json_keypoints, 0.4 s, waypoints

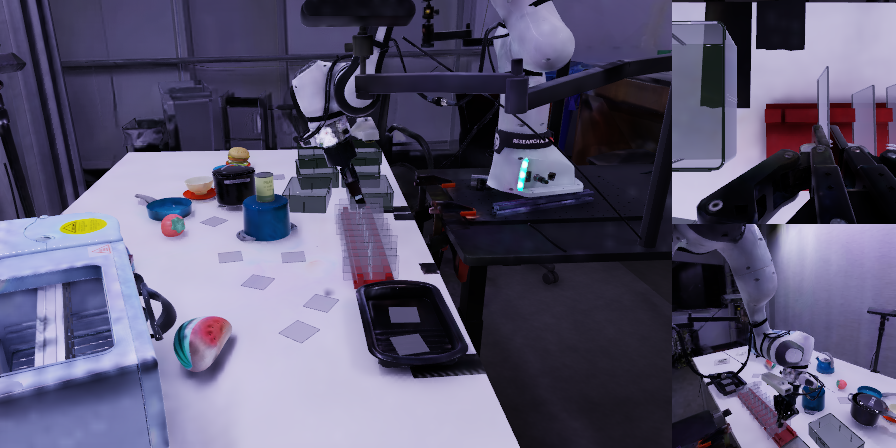R 381 16 56, -38 0 -93, -1 100 0, 7. Camera 500 1313 534, -4 -92 -38, -100 5 0
{"arm": {"points": [426.4, 16.1, 167.2, 381.1, 1.9, 56.1, 380.8, 29.2, 56.1]}}

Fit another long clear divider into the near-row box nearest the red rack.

{"arm": {"points": [425.2, 12.6, 211.5, 381.3, 2.1, 99.8, 381.0, 22.2, 99.8]}}
